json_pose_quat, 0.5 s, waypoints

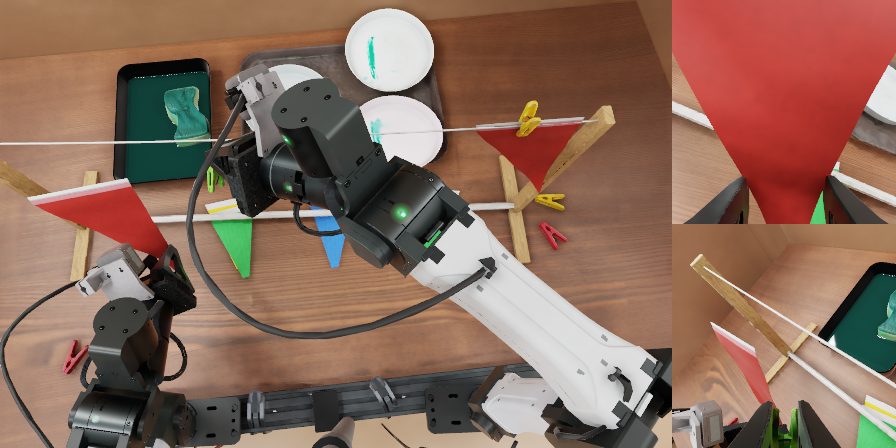R 297 113 375, 42 80 -42, 65 -59 -47, 12. L 239 246 164, 90 7 -43, 23 -91 35, 35. Camera 50 -6 853, 32 -2 -95, -5 -100 0
{"right": {"position": [0.297, 0.113, 0.375], "rotation": [0.391, -0.814, -0.223, -0.367], "gripper": 0.012}, "left": {"position": [0.239, 0.246, 0.164], "rotation": [0.087, 0.822, 0.198, 0.527], "gripper": 0.035}}

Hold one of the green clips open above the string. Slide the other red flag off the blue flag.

{"right": {"position": [0.333, 0.245, 0.396], "rotation": [0.417, -0.668, -0.424, -0.446], "gripper": 0.000}, "left": {"position": [0.275, 0.279, 0.173], "rotation": [0.074, 0.795, 0.132, 0.588], "gripper": 0.022}}
